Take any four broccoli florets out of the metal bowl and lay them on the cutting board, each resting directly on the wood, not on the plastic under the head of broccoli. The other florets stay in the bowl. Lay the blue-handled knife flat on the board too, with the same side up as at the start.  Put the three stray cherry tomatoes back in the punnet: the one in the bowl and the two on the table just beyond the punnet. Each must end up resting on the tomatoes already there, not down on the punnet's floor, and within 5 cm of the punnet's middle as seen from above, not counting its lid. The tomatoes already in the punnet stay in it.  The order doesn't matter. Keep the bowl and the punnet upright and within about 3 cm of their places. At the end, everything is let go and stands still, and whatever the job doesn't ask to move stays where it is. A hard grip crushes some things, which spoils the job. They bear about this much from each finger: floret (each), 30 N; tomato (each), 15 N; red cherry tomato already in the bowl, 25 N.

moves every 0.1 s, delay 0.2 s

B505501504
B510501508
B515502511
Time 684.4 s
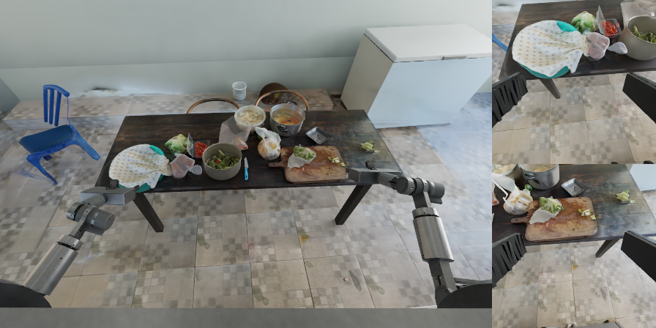C551 R624710417498568573600501501096e631669282 L366720397500567574600501499096e363671259 E500550

B518503512
B520504513
B521504514
B521505515
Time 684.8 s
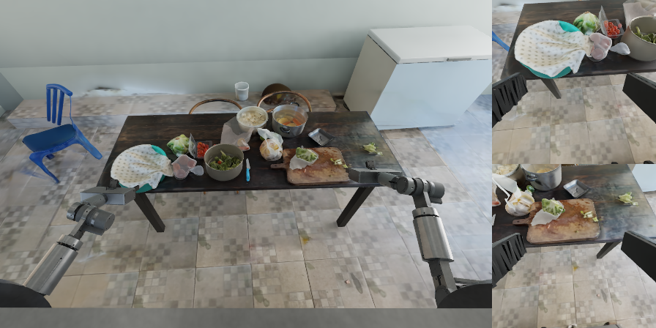C551 R624711411499568573600501500096e629670276 L366721395501567574600501497096e361672257 E500550

B521505515
B521505515
B521505515
B521504515
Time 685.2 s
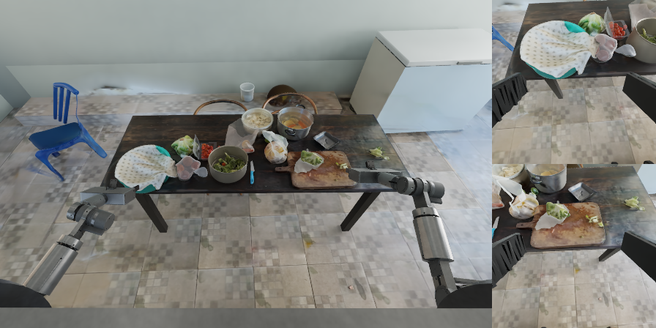C551 R625705415499568573600501499096e630665279 L367715399501567574600501497096e362666261 E500550

B522504515
B522504515
B522505514
B522505514
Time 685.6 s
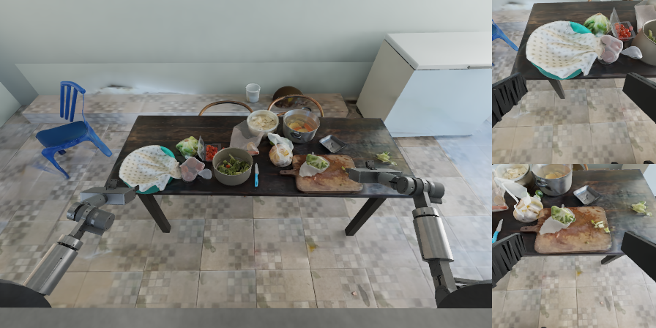C551 R625707414499568573600501500096e632667278 L367717396500567574600501498096e364669258 E500550

B521505515
B521505515
B521505515
B521505515
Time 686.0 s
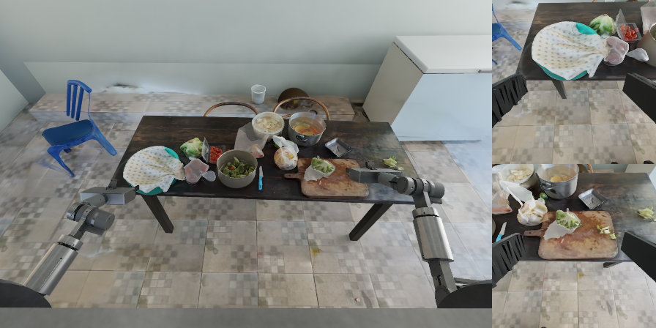C550 R627708415500568573600501499096e633668279 L369718400501567574600501497096e364670262 E500550

B521505515
B522505515
B522504515
B522504515
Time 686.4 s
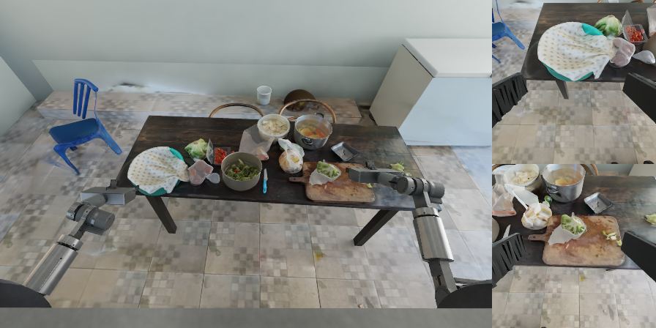C551 R624709411499568573600501500096e630669276 L366719394501567574600501498096e361671256 E500550

B522504515
B521505515
B521505515
B521505514
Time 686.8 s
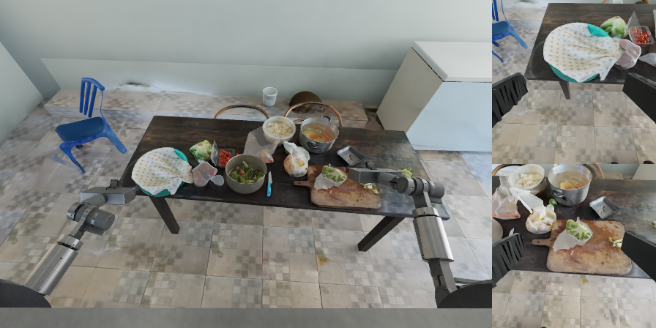C551 R625708412499568573600501500096e631667276 L367718395501567574600501498096e362669257 E500550

B521505514
B522504515
B522504515
B522504515
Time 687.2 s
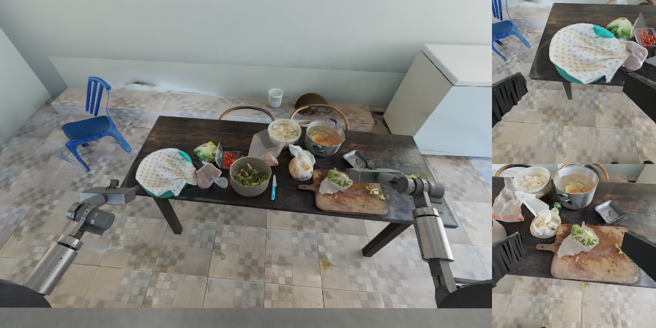C550 R624707416498568573600501501096e632666280 L367717395500567574600501499096e364668257 E500550

B522505515
B521505515
B521505514
B521505515
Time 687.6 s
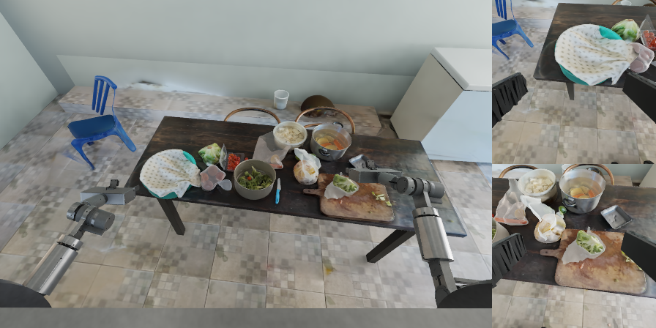C551 R630707412499568573600501499096e636666276 L372717396501567574600501497096e367668258 E500550

B521504515
B522504515
B522504515
B522504515
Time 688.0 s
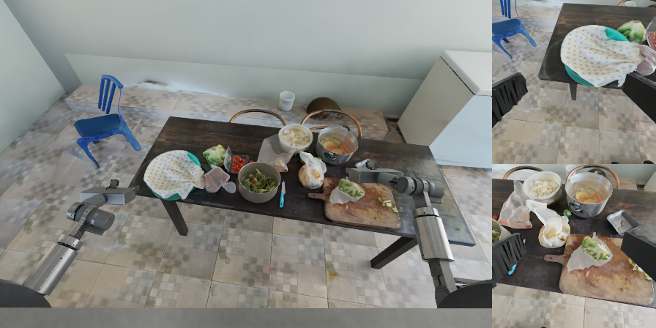C550 R621707415498568573600501501096e629666279 L364717396500567574600501499096e361668258 E500550

B522505514
B522505514
B522505515
B522505515
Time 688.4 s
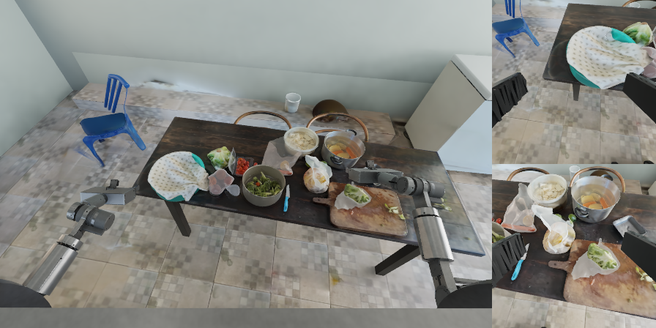C550 R621703414498568573600501501096e629663279 L363713394500567574600501499096e361665256 E500550

B521504515
B521504515
B521504515
B521504515
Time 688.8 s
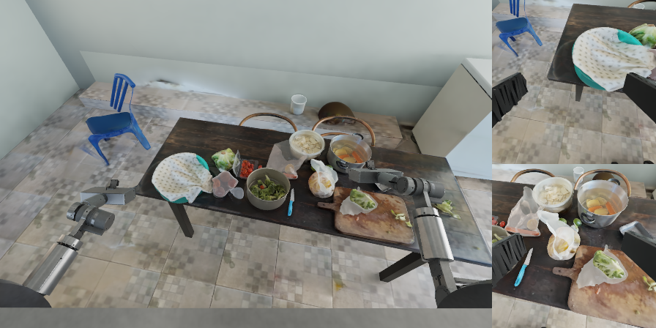C550 R625704416499568573600501500096e631664280 L367714399501567574600501498096e363666261 E500550

B522504515
B522505515
B522505515
B522505515
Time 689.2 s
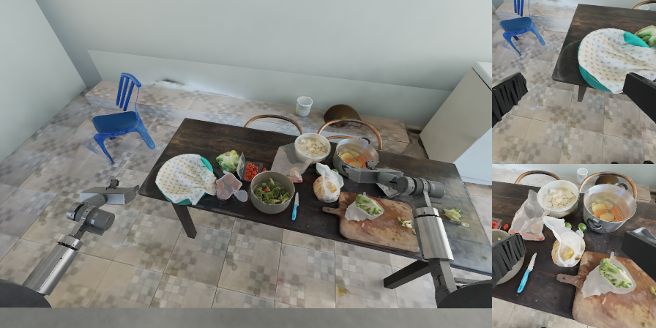C551 R626708413499568573600501500096e632668277 L368718396501567574600501498096e364670258 E500550

B522504514
B522504514
B522504514
B522504515
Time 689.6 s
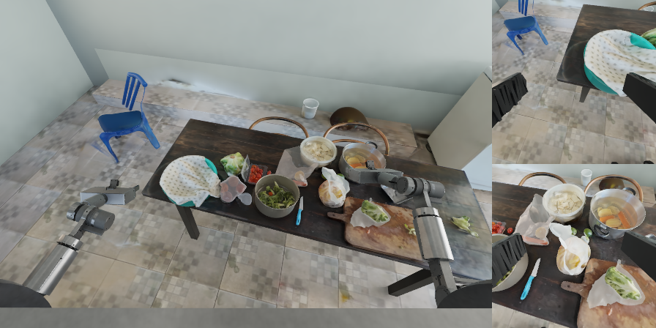C551 R622710410499568573600501500096e629670275 L364720392500567574600501498096e361672253 E500550

B522504515
B521504515
B521504515
B521504515
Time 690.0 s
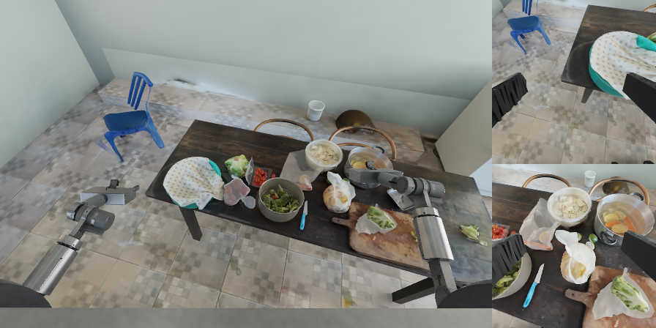C551 R623708412500568573600501499096e628668276 L365718396501567574600501497096e360670258 E500550

B522504515
B522505515
B522505515
B522505515
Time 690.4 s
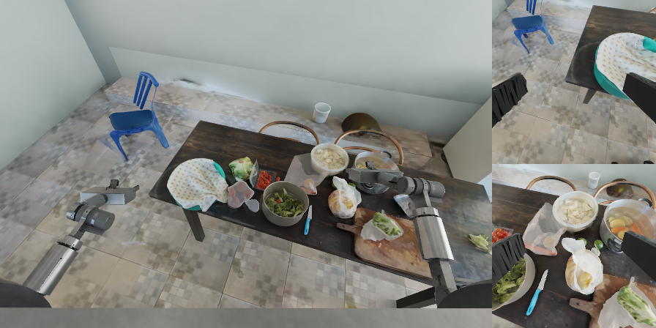C550 R620707414499568573600501500096e626666278 L362717396501567574600501498096e358668258 E500550

B522504515
B522504515
B522504515
B522504515
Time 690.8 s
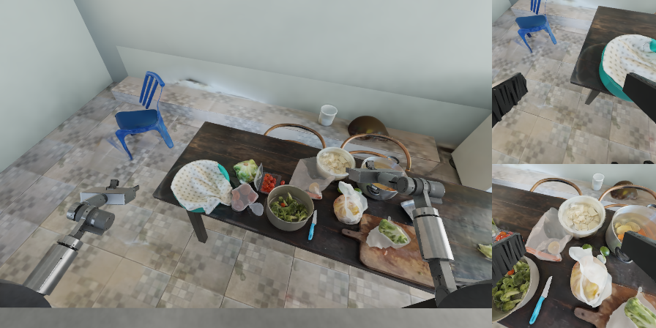C550 R626705417498568573600501501096e634665282 L368715396500567574600501499096e366667258 E500550

B522504514
B522504514
B522504514
B522504515
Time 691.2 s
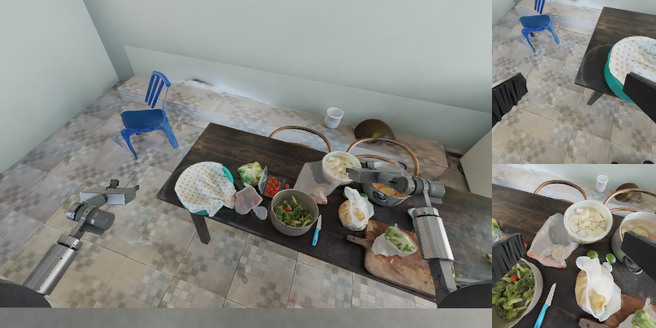C551 R626709413499568573600501499096e631668277 L368719397501567574600501497096e363670259 E500550

B522504515
B521504515
B521504515
B521504515
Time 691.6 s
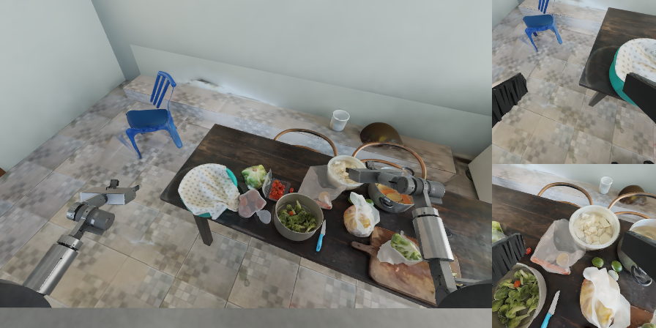C550 R625705414499568573600501500096e631664278 L367715397501567574600501498096e362666259 E500550

B522504515
B522504515
B522504514
B522504514
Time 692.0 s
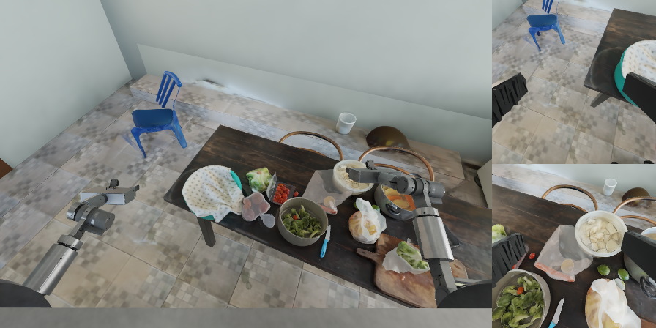C551 R624709411499568573600501500096e630669275 L366719394501567574600501498096e362671256 E500550

B522504515
B522504515
B522504515
B522504515
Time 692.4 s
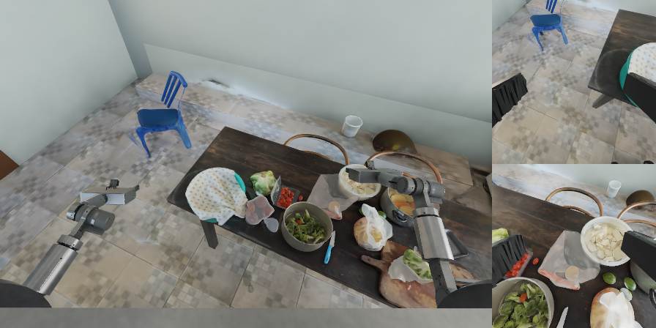C551 R625709414499568573600501500096e632669278 L367719396500567574600501498096e364671258 E500550

B517503511
B512502508
B507502505
hold
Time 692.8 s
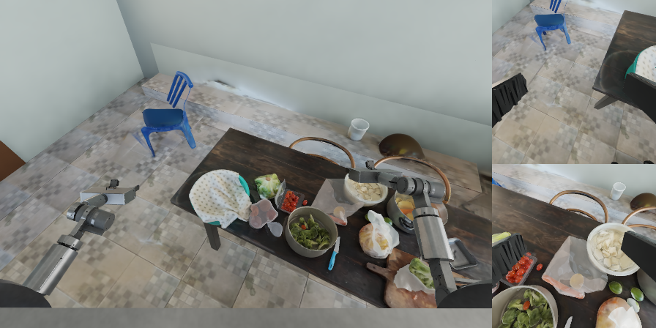C551 R625707410500568573600501499096e630667273 L367717395501567574600501497096e362669257 E500550

hold
hold
hold
hold
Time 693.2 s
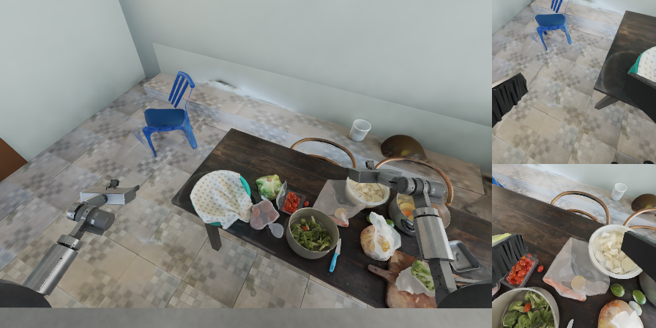C550 R626707412500568573600501499096e631667275 L368717396501567574600501497096e363668258 E500550

R497505489499502500460
R494510477499504500460
R488518462499506501468
R485524450498509501480
R484527444497510500493
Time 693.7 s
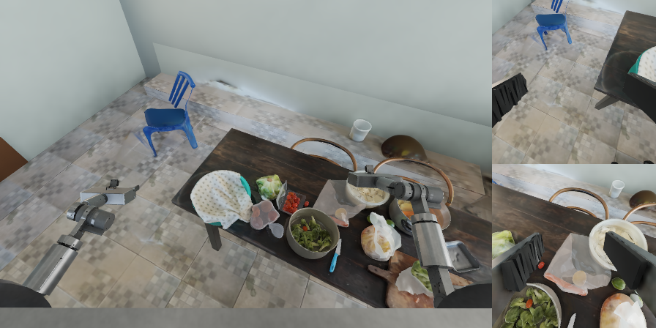C550 R624711403504569572600502493047e626667266 L368717396501567574600501497096e363668258 E500550

R483527443497509501500
R482526443497509501500
R482526443497510501500
R482527443497510501500
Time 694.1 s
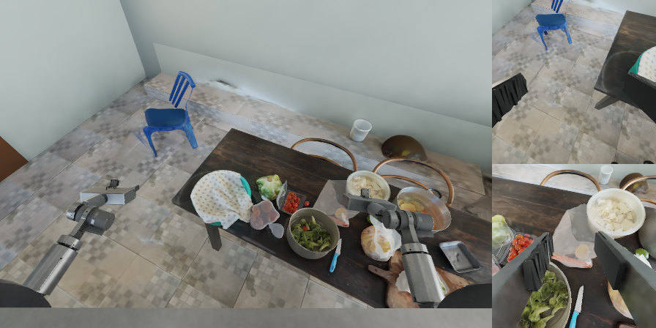C550 R617722379514572568598501478041e612667246 L368717396501567574600501497096e363668258 E500550

R483527443497509501500
R482526443497509501500
R482526442497510501500
R484525447497509501500
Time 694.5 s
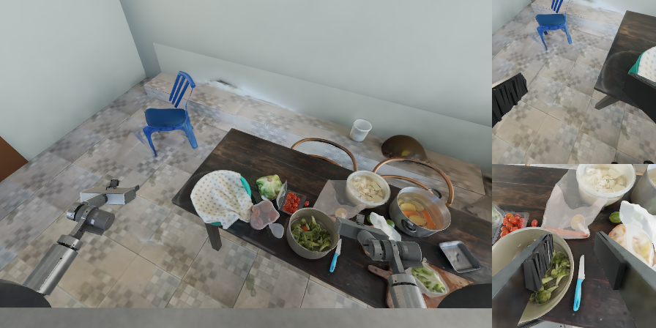C550 R610733355523574563593501464041e596660228 L368717396501567574600501497096e363668258 E500550

R485523452497508501500e483483476
R489516465498506501500e497491483
R493510477499503500500
R496505489
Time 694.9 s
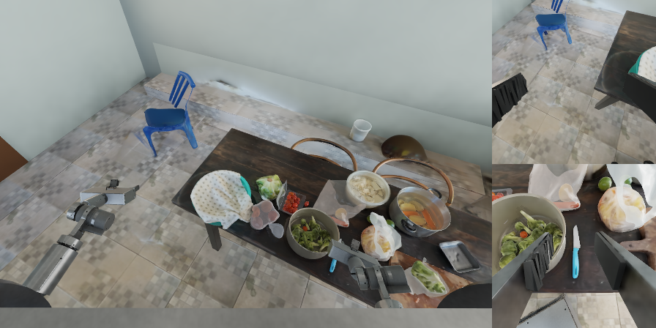C550 R605741337530576558589501454040e586653218 L368717396501567574600501497096e363668258 E500550

R498502497e503501499
Re506503500
hold
hold
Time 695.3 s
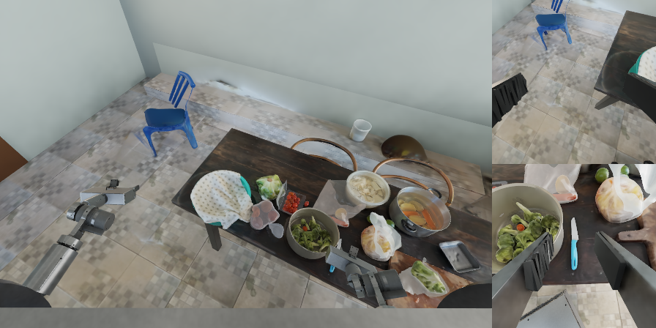C550 R604743333531577557588500452040e585652215 L368717396501567574600501497096e363668258 E500550

hold
R500507500e501507500 L500507500e500507500
R500514500e500514500 L500514500e500514500
R500518500e500518500 L500518500e500518500
R500518500e500518500 L500518500e500518500
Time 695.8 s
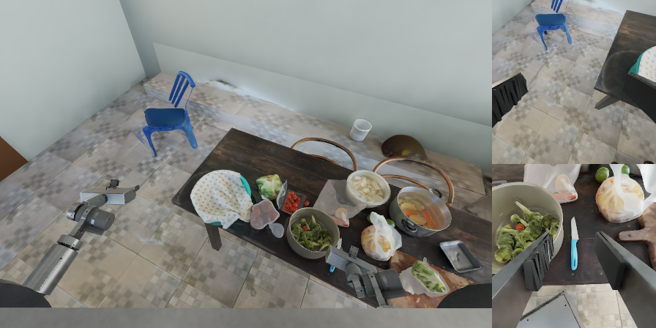C550 R604744333531577557588500452040e586652215 L368718396501567574600501497096e363669258 E500550

R500517500e501518500 L500518500e500518500
R500518500e501518500 L500518500e500518500
R500518500e500518500 L500518500e500518500
R500518500e500518500 L500518500e500518500
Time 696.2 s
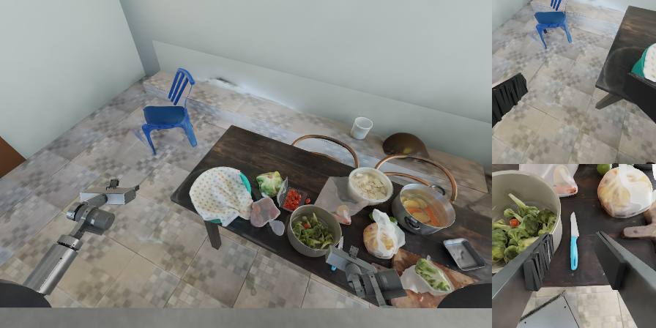C551 R602743330531577556587500451040e583652213 L367717397502567574600501496096e361669259 E500550

R500518500e500518500 L500518500e500518500
R500518500e500518500 L500518500e500518500
R500518500e501518500 L500518500e500518500
R500518500e501518500 L500518500e500518500
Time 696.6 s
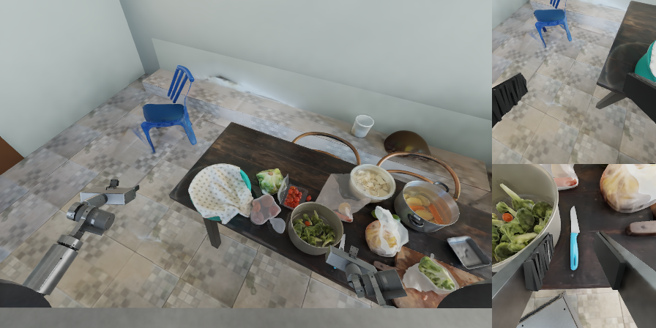C551 R603745331531577556587500452040e585653214 L368719396502567574600501496096e362670258 E500550

R500518500e500518500 L500518500e500518500
R500518500e500518500 L500518500e500518500
R500518500e500518500 L500518500e500518500
R500517500e500518500 L500518500e500518500
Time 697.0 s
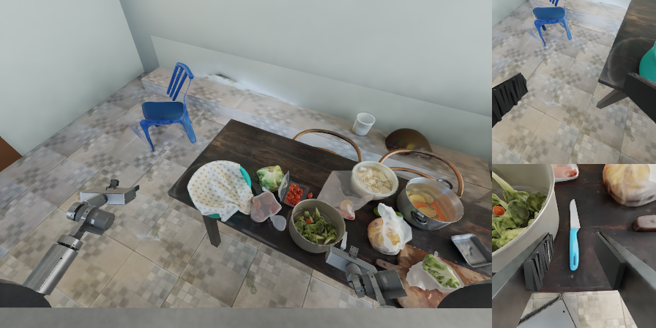C550 R602745328531577556587500452040e583653211 L367719393502567574600502496096e361670255 E500550

R500518500e500518500 L500518500e500518500
R500518500e500518500 L500518500e500518500
R500518500e501518500 L500518500e500518500
R500512500e501512500 L500512500e500512500
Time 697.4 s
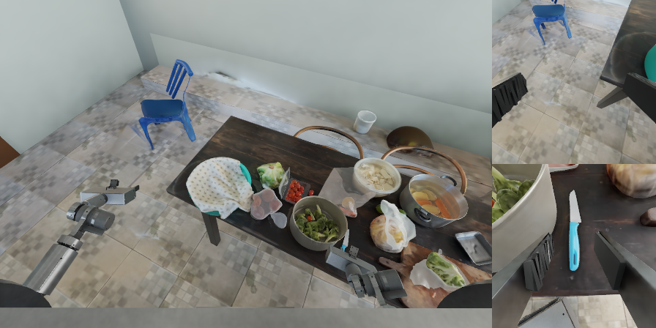C552 R606748330530577557588501453040e590656213 L370722391500567574600502498096e366673253 E500550

R500506500e500506500 L500506500e500506500
R500503500e500504500 L500502500e500504500
R500503500e500505500 L500503500e500505500
R500502501e499505500 L500503500e499506500
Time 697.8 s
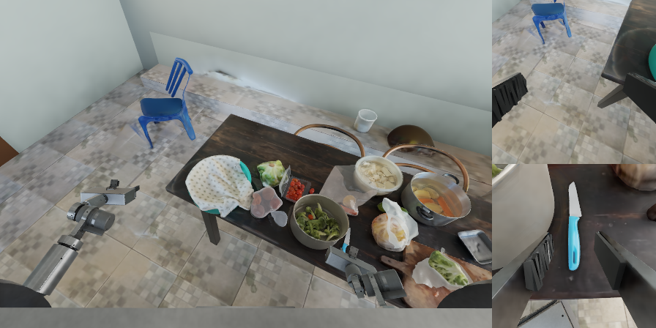C551 R605749333530577557588500452040e588657216 L369723396501567574600502497096e365674258 E500550

R500503500e500504500 L500503500e500504500
R500503500e500503500 L500503500e500503500
R500503500e500504500 L500503500e500504500
R500503500e500505500 L500503500e500505500
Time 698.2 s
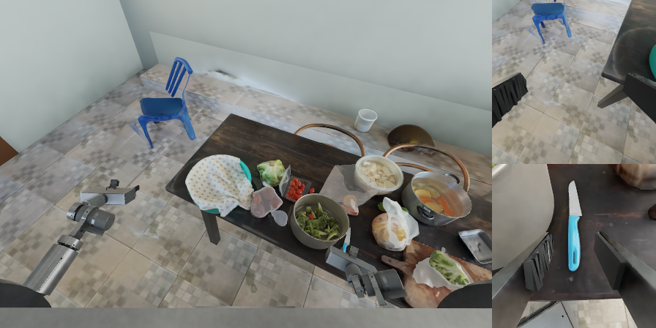C551 R596744332530577557588500452040e579653215 L361718396501567574600502497096e356669258 E500550

R500503500e499506499 L500503500e499506500
R500504500e499505500 L500503500e499505500
R500503500e500504500 L500503500e500504500
R500503500e500505500 L500503500e500505500
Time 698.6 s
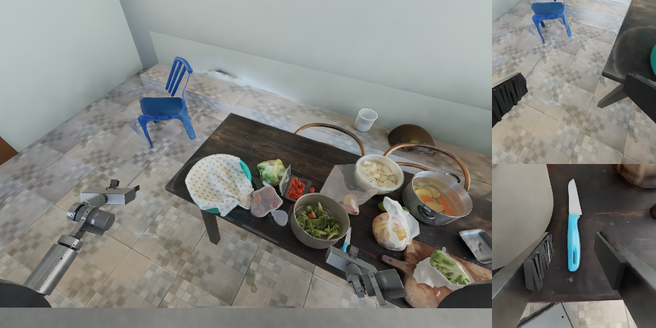C551 R596744332530577557588500452040e579653215 L361718396501567574600501497096e356669258 E500550

R500503500e499505499 L500503500e499506500
R500503500e499504500 L500503500e500505500
R500503500e500504500 L500503500e500504500
R500503500e500505500 L500503500e500505500
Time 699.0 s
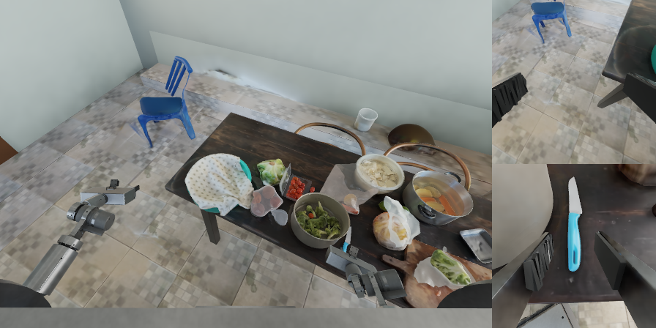C551 R598743328531577557588501452040e580652211 L363717392501567575600501497096e357669254 E500550

R500503501e499505500 L500503500e500506500
R500503500e500503500 L500503500e500503500
Re500501500 Le500501500
Re500501500 Le500501500
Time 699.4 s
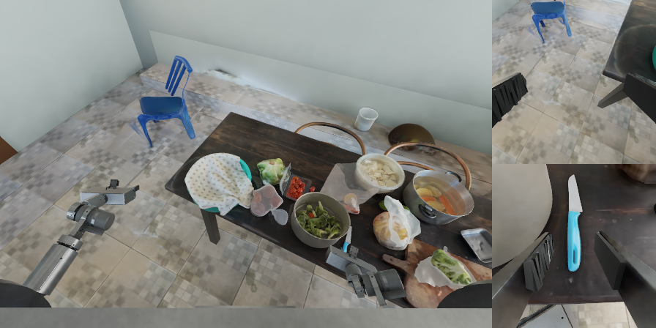C551 R598743328531577557588500452040e580652211 L363717392501567575600502497096e357668254 E500550

Re500501500 Le500501500
Re500501500 Le500501500
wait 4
R502508500
R505515500
R505518506
R503520511e517515516
R502516509e519515514
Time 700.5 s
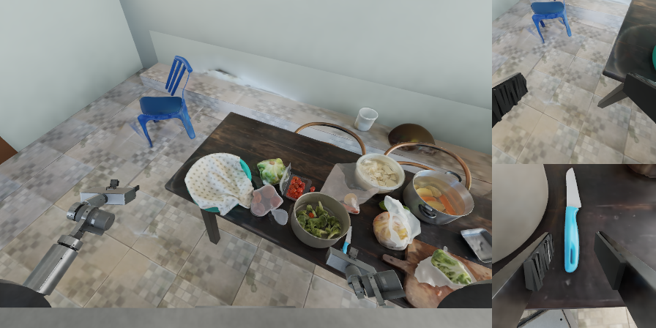C551 R599748329530577557588500452040e582653213 L363717392501567575600502497096e357668254 E500550

R503512507
R501507503500500499460
R501502501500501499460
R500500500500501500482e510504501
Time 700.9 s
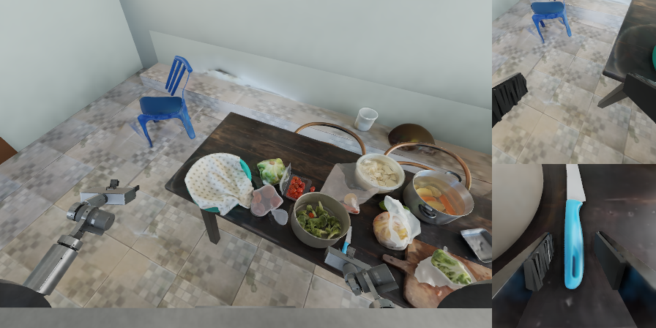C551 R600753332531576557588499452019e587657217 L363717392501567575600502497096e357668254 E500550

R500500500500500501482e511505500
R500500501500499500482
hold
hold
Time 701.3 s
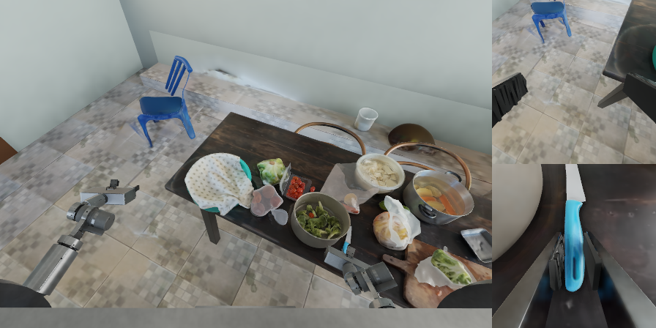C551 R600753332531576556588500452018e588658218 L363717392501567575600502497096e357668254 E500550

hold
hold
hold
hold
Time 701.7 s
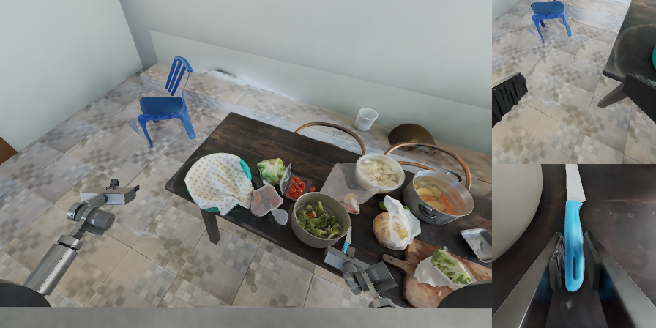C551 R600753332531577556588500452018e588658217 L363717392501567575600502497096e357668254 E500550

R500490495
R499479491
R501472483
R503467477e514491470
R522475467500511500490e506488473
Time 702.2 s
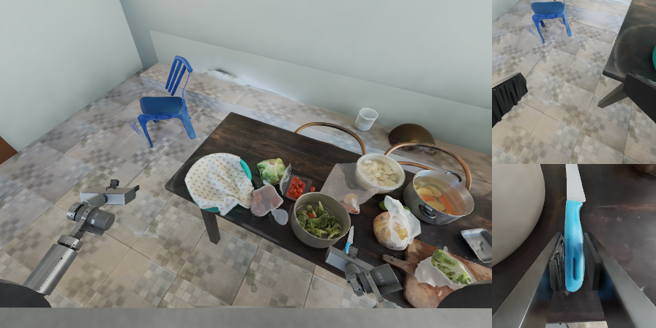C551 R600745328531576556588500452018e588655212 L362717392501567575600502497096e357668254 E500550

R541483461500522500490
R547489458500526500490
R550492458500527500490e498493490
R550493458499528501490e509500493
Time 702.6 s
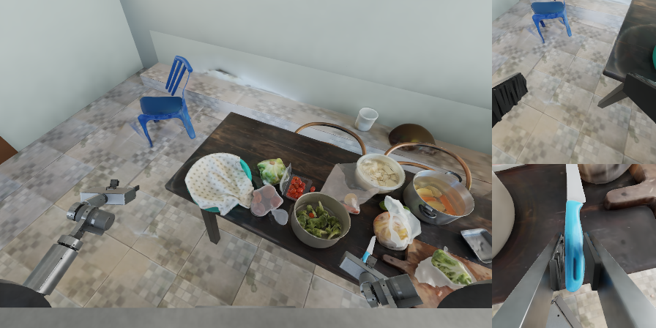C551 R615736312545576546571500430018e588650202 L363717392501567575600502497096e357668254 E500550

R551492462500527500490
R553495463500527499489
R554497463500527500500e515508505
R555498467500525500500e528513504
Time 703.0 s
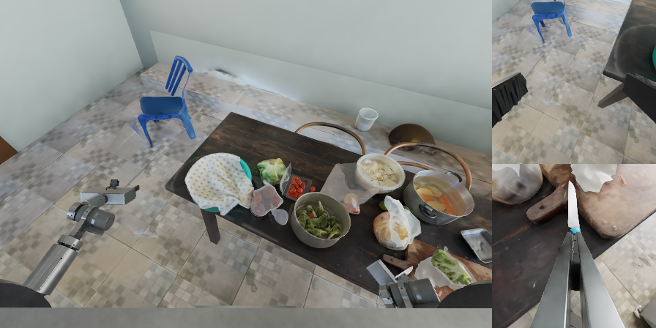C551 R638733294560577523536499407000e588649201 L363717392501567575600502497096e357668254 E500550

R500500500500500500500
R500500500500500500500
R514500489499507500500
R508500497
